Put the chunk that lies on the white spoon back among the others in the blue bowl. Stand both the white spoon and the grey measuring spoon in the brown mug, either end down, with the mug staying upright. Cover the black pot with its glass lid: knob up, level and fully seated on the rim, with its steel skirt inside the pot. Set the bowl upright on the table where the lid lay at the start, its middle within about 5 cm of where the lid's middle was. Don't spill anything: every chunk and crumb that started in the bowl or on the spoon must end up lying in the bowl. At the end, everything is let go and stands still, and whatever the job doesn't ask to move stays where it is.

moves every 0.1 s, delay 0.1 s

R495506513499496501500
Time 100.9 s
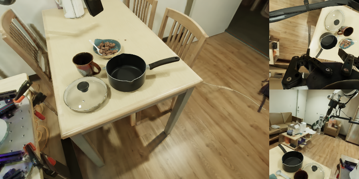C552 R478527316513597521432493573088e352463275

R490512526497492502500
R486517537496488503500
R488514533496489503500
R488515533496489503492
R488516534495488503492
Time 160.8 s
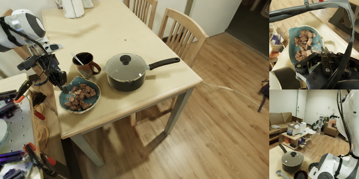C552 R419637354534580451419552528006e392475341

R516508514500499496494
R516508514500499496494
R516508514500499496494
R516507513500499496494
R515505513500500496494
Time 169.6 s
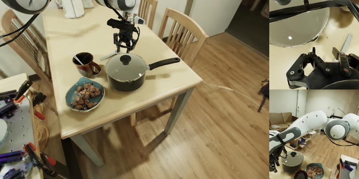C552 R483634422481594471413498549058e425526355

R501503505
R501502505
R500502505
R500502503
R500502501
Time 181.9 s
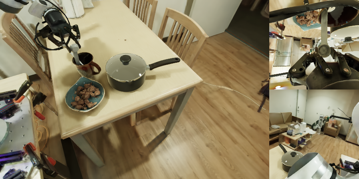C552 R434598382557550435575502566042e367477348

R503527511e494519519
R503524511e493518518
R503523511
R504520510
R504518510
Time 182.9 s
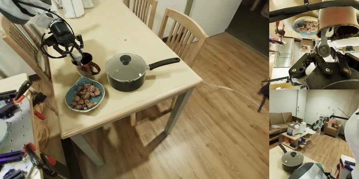C552 R434609382556551434575503566042e365484355

R503509511502500498490
R504507511
R504506511
R505505510
R504504508
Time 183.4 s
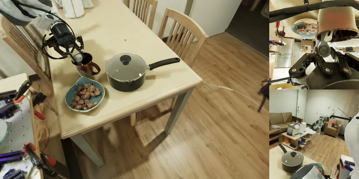C552 R434611383556551434576501565042e364486357

R503503506
R501502503
hold
hold
hold
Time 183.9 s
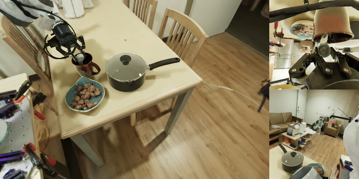C552 R435612385557551435575500566042e363488358

hold
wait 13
R499499499500500500517
R499499499500500500517
R499499499500500500517
R499499499500500500511
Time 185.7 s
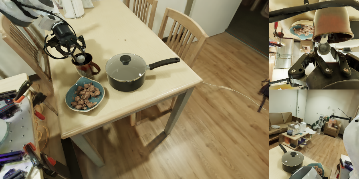C552 R435612385557551435575500566052e363488358

hold
hold
hold
hold
hold
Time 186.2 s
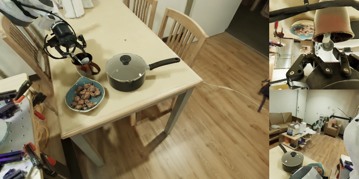C552 R435612385556551435575500566060e363487358

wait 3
R494491508
R487482516
R481473523
R477467527
R482474521
R489484513
R496493505
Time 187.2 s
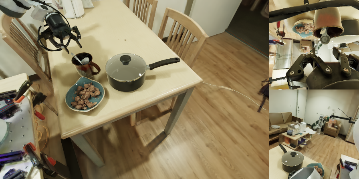C552 R429604392558552437575498566060e361485355

R500498501
hold
R500500502
R501501503
R501502503
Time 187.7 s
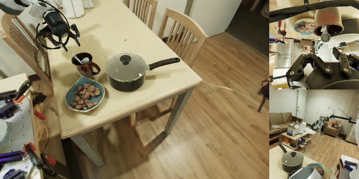C552 R428602392557551436575500566060e361484355

R502503502
R501503501
R501502501
hold
hold
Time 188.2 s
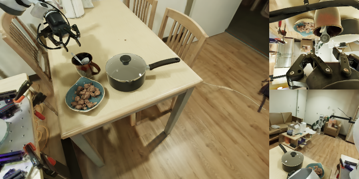C552 R429603392557551435575500566060e361485356

hold
hold
hold
hold
hold
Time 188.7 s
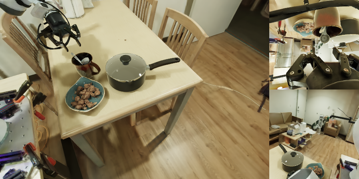C552 R429603393557550435575500566060e361486356

hold
hold
hold
hold
hold
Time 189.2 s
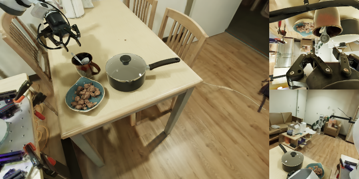C552 R429603393557550435575500566060e361486356

hold
hold
hold
hold
hold
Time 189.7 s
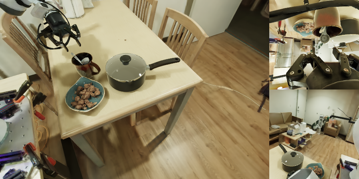C552 R429603393557550435575500566060e361486356

done
